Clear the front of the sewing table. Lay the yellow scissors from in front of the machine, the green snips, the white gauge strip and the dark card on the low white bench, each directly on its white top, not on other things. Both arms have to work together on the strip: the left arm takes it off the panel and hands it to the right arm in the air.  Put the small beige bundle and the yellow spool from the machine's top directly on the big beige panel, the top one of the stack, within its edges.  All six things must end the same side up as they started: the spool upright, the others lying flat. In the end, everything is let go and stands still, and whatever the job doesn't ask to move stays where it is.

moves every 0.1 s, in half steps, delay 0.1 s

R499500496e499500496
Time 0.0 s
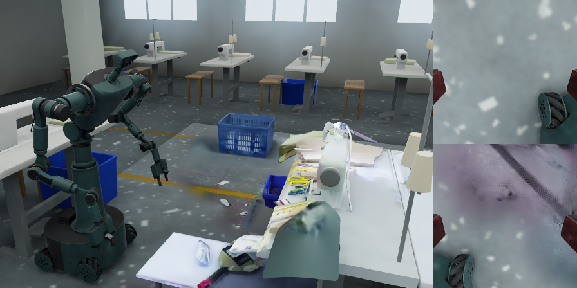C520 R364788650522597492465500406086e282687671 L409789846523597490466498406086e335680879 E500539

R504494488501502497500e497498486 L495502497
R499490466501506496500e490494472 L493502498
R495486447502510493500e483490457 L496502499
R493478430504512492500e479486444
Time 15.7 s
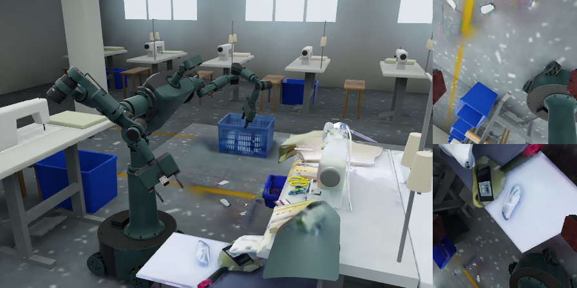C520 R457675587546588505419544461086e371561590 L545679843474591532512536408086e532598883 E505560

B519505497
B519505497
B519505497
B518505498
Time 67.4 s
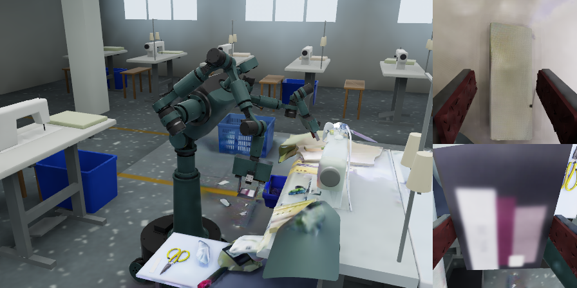C520 R528680599483599497406485531066e508550631 L642677761546588508518500402041e619638821 E505560

R394478514499546507490e457468507
R438488513499528503490e474480505
R478496504498510501490e490492502
R496500500
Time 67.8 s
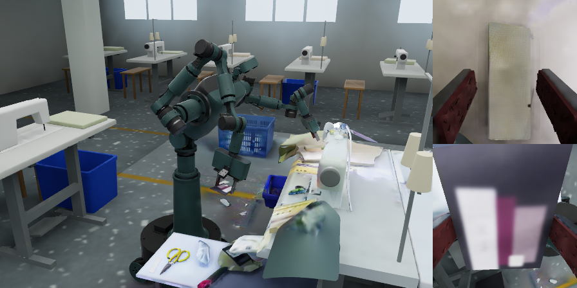C520 R508676601478598501420482557066e500543632 L643677760546588508518500402041e619638821 E505560

hold
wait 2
R498506501e504502489
R495524503505498502490e510510465
R491548504510496502490e520522433
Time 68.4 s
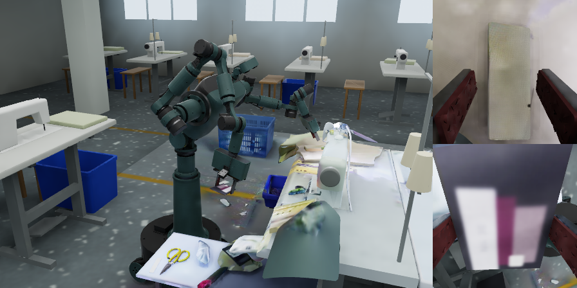C520 R508678601478598502420481557066e500545627 L643677760546588508518500402041e620638821 E505560

R487570506512496503490e523534408
R482590513514494502490e524552381
R477604517517496499490e519570365
R476614520518502496490e510592354
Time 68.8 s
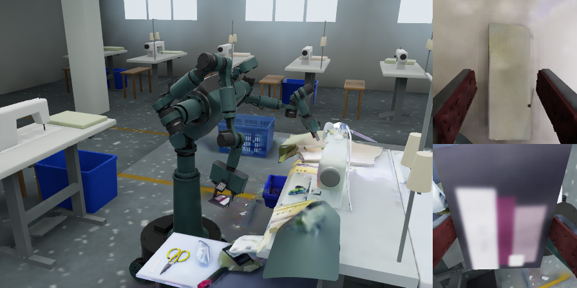C520 R505693602477597509418476552066e504553609 L643677760546588508518500402041e619638821 E505560

R471620518515506493490e495610352
R465622514513512490490e475624355
R461620507510518489490e454630367
R449616495504522489490e436632384
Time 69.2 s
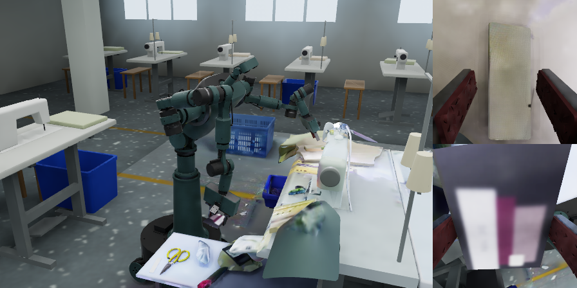C520 R500718605485597520420476555066e501576579 L643677760546588508518500402041e619638821 E505560

R441606477495526489490e417622402
R429594460490526492490e407606422
R420580446486526493490e397590439
R412566437481528498490e398570455
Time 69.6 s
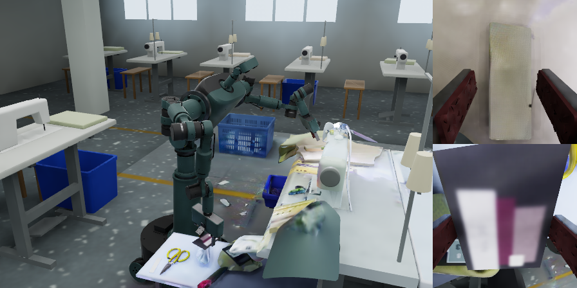C520 R488740599497599517429486569066e484600559 L642677760546588508518500402041e619638821 E505560

R413550435479522498490e409550469
R420532442480518500490e425532481
R437520454485512500490e444518488
R459510473492508502490e466510494
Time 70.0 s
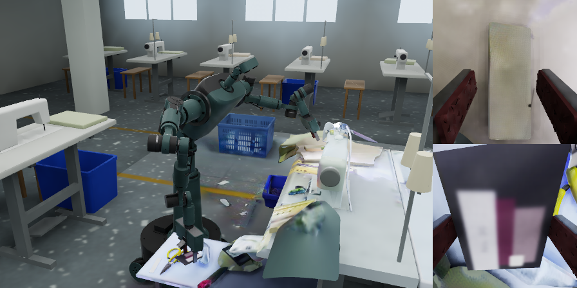C520 R469750585500600501442499581066e466610552 L642677760546588508518500402041e619638821 E505560

R484504490e488502499
hold
hold
hold
